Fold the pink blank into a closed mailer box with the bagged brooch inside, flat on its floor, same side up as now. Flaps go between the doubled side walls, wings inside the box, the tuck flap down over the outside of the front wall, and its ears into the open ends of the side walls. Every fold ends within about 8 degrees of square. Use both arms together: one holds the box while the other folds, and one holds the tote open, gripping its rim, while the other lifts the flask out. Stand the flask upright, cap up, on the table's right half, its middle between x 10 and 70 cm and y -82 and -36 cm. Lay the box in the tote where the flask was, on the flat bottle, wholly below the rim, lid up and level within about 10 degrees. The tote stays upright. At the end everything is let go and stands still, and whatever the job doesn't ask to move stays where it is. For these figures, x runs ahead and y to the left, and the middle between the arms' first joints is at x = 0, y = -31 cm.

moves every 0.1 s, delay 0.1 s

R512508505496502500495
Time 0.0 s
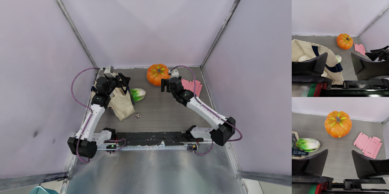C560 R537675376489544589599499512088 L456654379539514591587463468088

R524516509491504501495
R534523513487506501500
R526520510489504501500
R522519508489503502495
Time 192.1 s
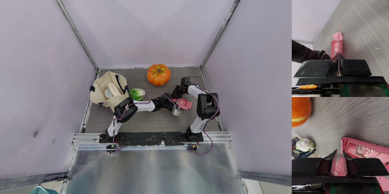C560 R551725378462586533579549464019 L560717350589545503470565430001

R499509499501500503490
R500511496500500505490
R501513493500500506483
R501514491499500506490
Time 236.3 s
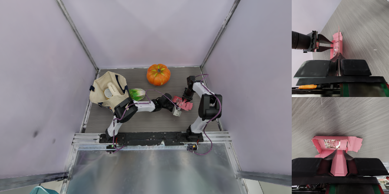C560 R580724364502599513589504455020 L561717349589545501469564430001

R527495490515497522509 L498501505
R523497491516495523505 L498501505
R520499492516494523507 L498501505
R517500495515493521505 L498501505
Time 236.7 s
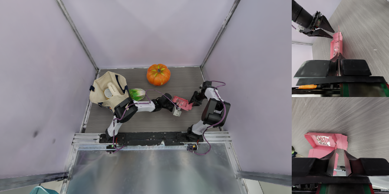C560 R592723357483596522583526451030 L561717349589545501469564430001

R511500498514493517500 L498501505
R501506503510493511500 L498501505
R493513504506493508500 L498501506
R491516506504495505500 L498501505
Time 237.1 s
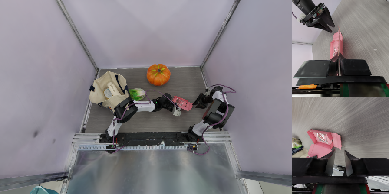C560 R598723354470590532579542456033 L561717349589545501469564430001

R493513508503496504500 L498501505
R495512509503498503500 L498501505
R495511510503498503500 L498501506
R494513509503498502500 L498501505
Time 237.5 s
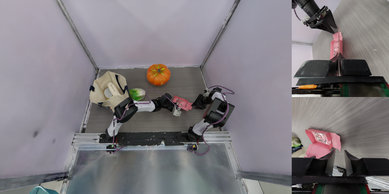C560 R597726354468589532579544458033 L561717349589545501469564430001

R494513508502498503500 L498501505
R493513508502498503500 L498501505
R494510509502498503500 L498501505
R494507508502498502500 L498501505
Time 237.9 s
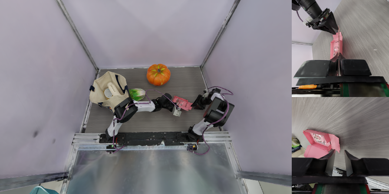C560 R597729354468589532579544458033 L561717349589545501469564430001

R494504508502498502500 L498501505
R495504507502499503500 L498501505
R495504506501499503500 L498501505
R495504506501499503500 L497501505
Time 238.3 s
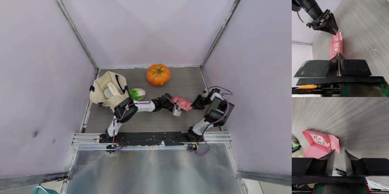C560 R597730355468589533580544459033 L561717349589545501469564430001

R495503505 L497501505
R496502504 L498501505
R498500503 L498501505
L498501505
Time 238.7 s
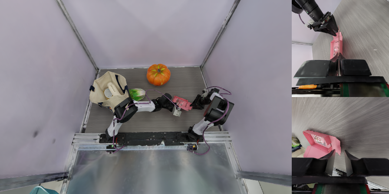C560 R595731356465588533579546460033 L561717349589545501469564430001

L498501505
L497501505
L498501505
R497500502500499500500 L498501505
R495500505 L498501505
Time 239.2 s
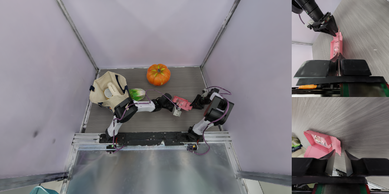C560 R595731356465588533579547460033 L561717349589545501469564430001

R495500505 L498501505
R495499505 L498501505
R495499505 L498501505
R496499505 L498501505
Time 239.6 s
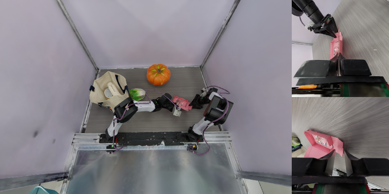C560 R593731357464588532579547461033 L561717349589545501469564430001

R498498504500500499494 L498501505
R500497502500500499494 L498501505
R501496501500500499489 L498501505
R502495501500500499493 L498501505
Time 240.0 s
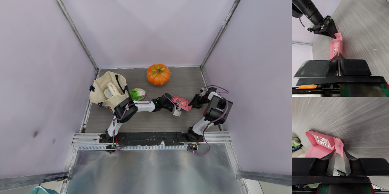C560 R592731358464587532579547462028 L561717349589545501469564430001

R502494501500500499489 L498501505
R501494501500500499493 L498501505
R502493501501500499490 L498501505
R502493502501500499494 L498501505
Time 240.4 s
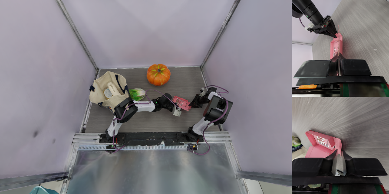C560 R592731358464587532579547462016 L561717349589545501469564430001

R502493502 L498501505
R502493502 L498501505
R502493502 L498501505
R502493502 L498501505
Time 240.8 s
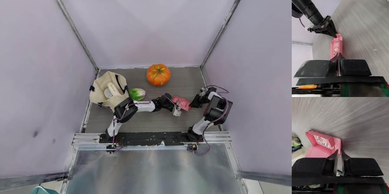C560 R592731358464587532579547462011 L561717349589545501469564430001

R502494503 L498501505
R503494503 L498501505
R503495503 L498501505
R502497502 L498501505
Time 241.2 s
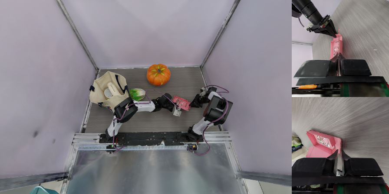C560 R592730358464587533580547462011 L561717349589545501469564430001

L498501505
L498501505
L498501505
L498501505
R501502499497500494500 L498501505
R502502499495500488500 L498501505
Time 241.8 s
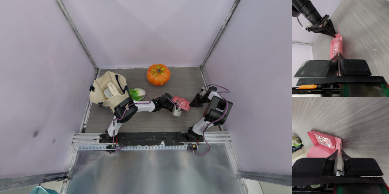C560 R592729358464587533580547462011 L561717349589545501469564430001

R502502499495500488495 L498501505
R503501499496501490495 L498501505
R506502499496502492491 L498501505
R505502499496502494495 L498501505
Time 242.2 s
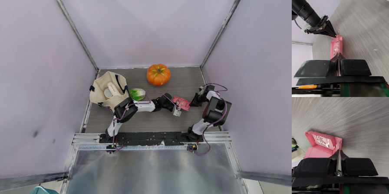C560 R591729358471591530584539462003 L561717349589545501469564430001

R504502499497501495500 L498501505
R504502499498501496500 L498501505
R503502498498501497500 L498501505
R503502499499501497500 L498501505
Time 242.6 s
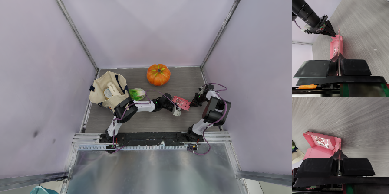C560 R592729358474592528585536461001 L561717349589545501469564430001

R503502499 L498501505
R502501499 L498501505
L498501505
L498501505
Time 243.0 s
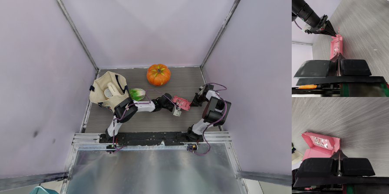C560 R592729358476593527585534460001 L561717349589545501469564430001

L498501505
L498501505
L498501505
R498499500498500498500 L498501505
R498496500497500495500 L498501505
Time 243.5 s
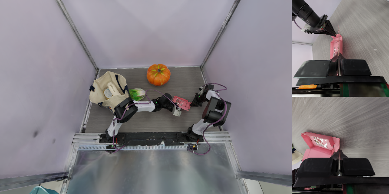C560 R592729358477593527585533460001 L561717349589545501469564430001

R496493501496500492500 L498501505
R496490502495500490500 L498501505
R496489503494500488500 L498501505
R496489503493500486500 L498501505
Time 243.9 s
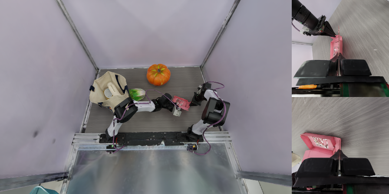C560 R591728359484596524588525459001 L561717349589545501469564430001

R496491501492500485500 L498501505
R496491501492500484500 L498501505
R496493501492500483500 L498501505
R496494501491500483500 L498501505
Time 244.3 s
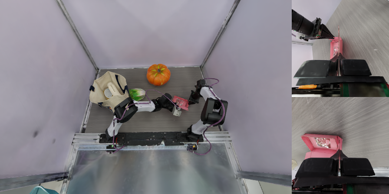C560 R587725360497598519590511458001 L561717349589545501469564430001

R497497501491500483500 L498501505
R498500500490500484500 L498501505
R501502499491501486500 L498501504
R502502499491500487500 L498501504
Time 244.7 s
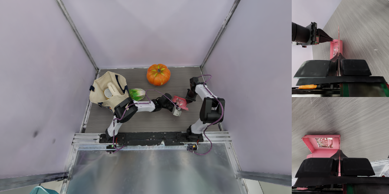C560 R584723362511598514591496458001 L561717349589545501469564430001

R501502500492500487500 L498501504
R500502501491500486500 L498501504
R499502501491500485500 L498501504
R501502500493500488500 L498501504
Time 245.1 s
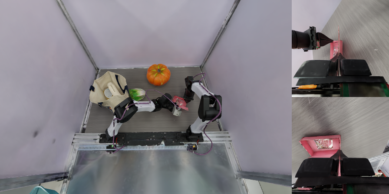C560 R583723363522597509589484458001 L561717349589545502469564430001

R503501499495500492500 L498501503
R504500498496500496500 L498501503
R504501498496500497500 L498501504
R503501498497500498500 L498501503
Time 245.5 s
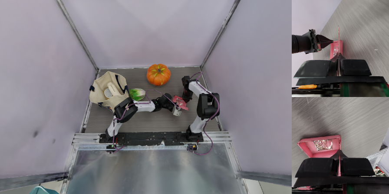C560 R582723363528596506588477459001 L561717349589545502469564429001

R503501499497500498500 L498501503
R503501499497500498500 L498501503
R502501499498500498500 L498501503
R502501499 L498501503
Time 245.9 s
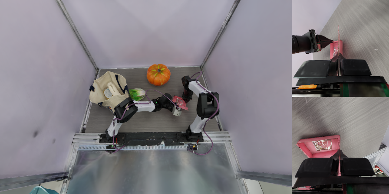C560 R583723363529596504588475459001 L561717349589545502469564429001

R502501499 L498501503
L498501503
L498501503
L498501503
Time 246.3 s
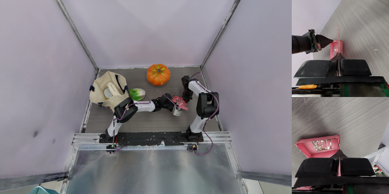C560 R583723363530595504588474459001 L561717349589545502469564429001

L498501503
L498501503
R500501500500499501514 L498501503
R500501501500499502506 L498501503
R498502502502499506510 L498501503
R496503503505500511500 L498501503
R491503504507499516520 L498501503
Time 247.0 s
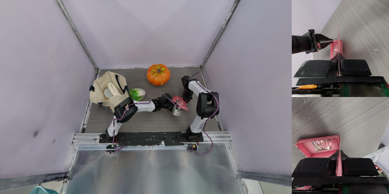C560 R583723363530595504588475459008 L561717349589545502469564429001

R486502504509499521515 L498501503
R483500506509499520519 L498501503
R480499508509498519509 L498501503
R481501508507498514506 L498501503
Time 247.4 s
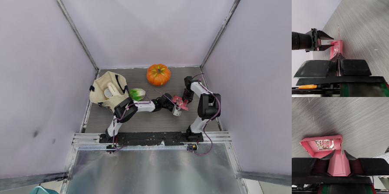C560 R581724363518598508589488457030 L561717349589545502469564429001

R484504505505498511500 L498501503
R488505504504498508500 L498501503
R489507503503498506500 L498501503
R492510502502499506500 L498501503
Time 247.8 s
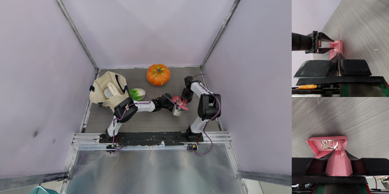C560 R579725365512599511590494457033 L561717349589545502469564429001

R495513500502499505500 L498501503
R495512499501499505500 L498501503
R495510499501499505500 L498501503
R494502500501499505500 L498501503
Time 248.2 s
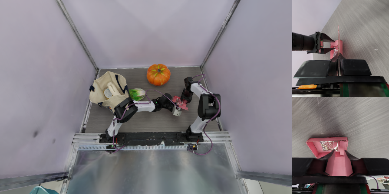C560 R579727365511599512590495457033 L561717349589545502469564429001

R494497500501499505500 L498501503
R495490498502499509500 L498501503
R497484498503499512500 L498501503
R500480497507499516508 L498501503
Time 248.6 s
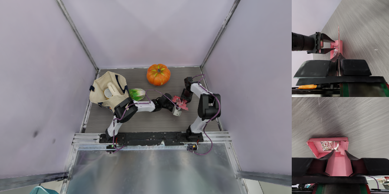C560 R578727365510599513590496457033 L561717349589545502469564429001

R504476497510498519508 L498501503
R503479497511498518509 L498501503
R500488493509496517500 L498501503
R497496492507495515500 L498501503
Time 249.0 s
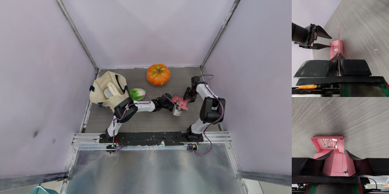C560 R583721365500598520589509454042 L561717349589545502469564429001

R497497494507495514500 L498501503
R499495498509496513500 L498501503
R497493501509496511500 L498501503
R495494503508496509500 L498501503
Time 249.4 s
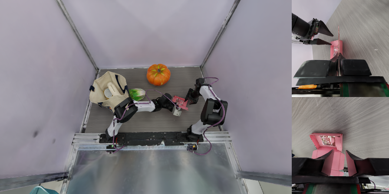C560 R584721362491597521587518455043 L561717349589545502469564429001

R492495504507496507500 L498501503
R492496503506496506500 L498501503
R493496502506497505500 L498501503
R494496502505497505500 L498501503
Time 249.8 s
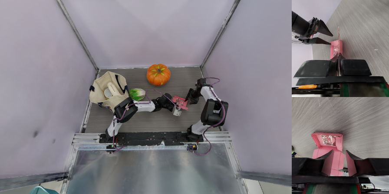C560 R584721362488596524587521456043 L561717349589545502469564429001

R495496502505497504500 L498501503
R497497503503498503500 L498501503
R498499502 L498501503
L498501503
